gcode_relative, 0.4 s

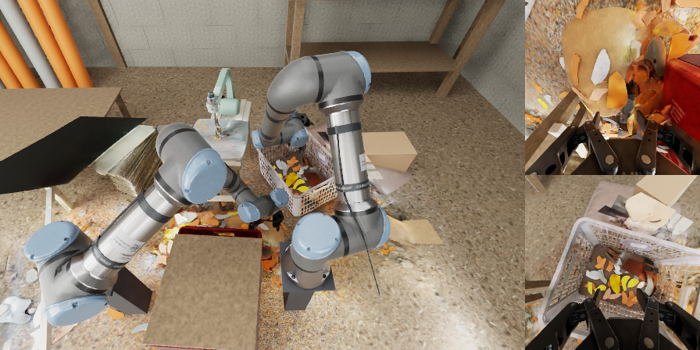R 654 -386 -200, 22 -22 -95, -71 -71 0, 72. L 289 -135 -344, 12 45 -89, -99 8 -9, 75. Camera -309 -191 738, 64 -2 -77, -2 -100 0

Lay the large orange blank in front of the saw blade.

T1 G91 G1 X0.0 Y0.0 Z0.0 A0.0 B0.0 C0.0 S72.3
T2 G91 G1 X0.9 Y-0.4 Z-8.8 A1.2 B-0.6 C1.0 S74.1
